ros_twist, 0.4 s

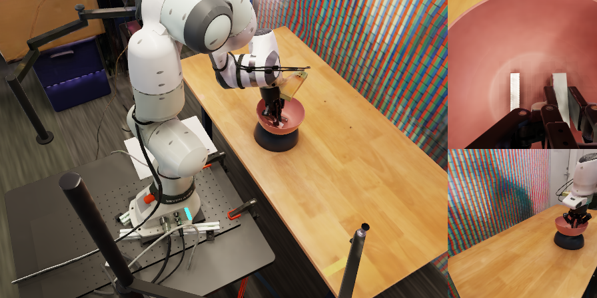R 422 126 99, 16 -23 -96, -82 -58 0, 13. Camera -118 -618 1079, 25 56 -79, 91 -41 0

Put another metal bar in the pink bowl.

twist: {linear: {x: -0.001, y: -0.001, z: 0.000}, angular: {x: 0.01, y: 0.02, z: 0.00}}
gripper: {position: 0.028}
